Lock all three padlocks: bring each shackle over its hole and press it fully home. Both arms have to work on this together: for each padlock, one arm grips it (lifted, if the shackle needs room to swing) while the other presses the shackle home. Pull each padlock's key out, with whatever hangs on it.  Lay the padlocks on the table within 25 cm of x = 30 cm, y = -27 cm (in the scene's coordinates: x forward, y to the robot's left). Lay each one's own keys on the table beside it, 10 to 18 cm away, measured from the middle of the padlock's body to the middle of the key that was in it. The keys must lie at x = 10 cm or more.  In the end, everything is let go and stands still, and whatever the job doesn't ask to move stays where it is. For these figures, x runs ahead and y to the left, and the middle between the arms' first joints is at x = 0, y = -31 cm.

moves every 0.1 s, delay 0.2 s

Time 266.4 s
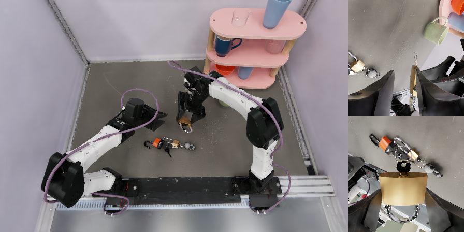C561 R500711357452587492587549507066 L477712362547566558537425555033

R497504498506480511490 L524491496496520486500
R496504498503485508490 L521487496498517488500
R496505498501491506490 L522481497501517489500
R496506499499495504490 L522478497503516489500
R496505499499497503490 L523478497504516490500
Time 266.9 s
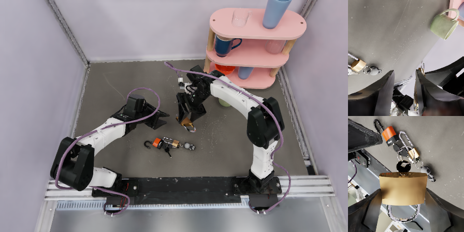C561 R501710357445582487577556530066 L480717364556568547538429559033

R496505500498498502490 L523479496504516490500
R496505500 L523480496504516491500
R497505500 L521480495503515491500
R497502501 L518481494502514491500
R498499501 L517482493502513492500
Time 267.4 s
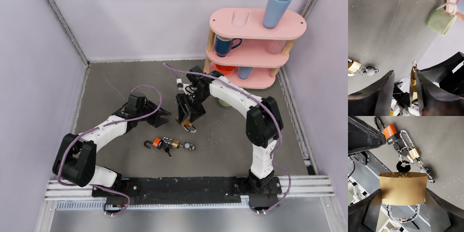C561 R500712356444581484574558534066 L482716366560566546539426555033

R499498501 L516483492501513492500
L516483493501512492500
L516483493501512492500
L514485492501511493500
L511489490500510493500
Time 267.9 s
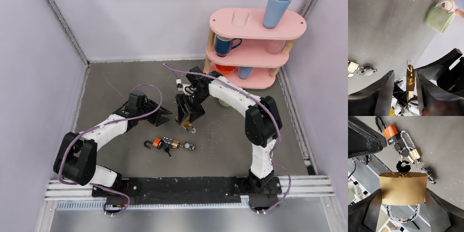C561 R500712356443581483574559533066 L483715366561565545539425554033

L509493490499508495500
L507496491498506496500
L504497494499503497500
L503498496
L501499498
